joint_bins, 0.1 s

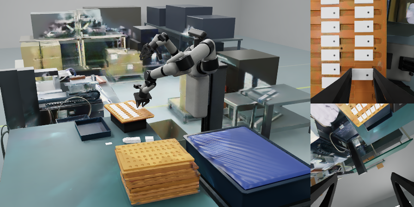R joints 47 69 126 -142 27 -41 -85, 278 -253 404, 76 3 -65, 31 86 40, 89. L joints -79 31 -89 -109 60 40 -11, 354 -59 136, 9 -43 -90, -99 -12 -4, 34. Camera 923 1758 846, -33 -88 -34, -94 35 0

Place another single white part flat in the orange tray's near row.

128 128 128 128 128 128 128 252 129 128 128 129 127 128 128 87
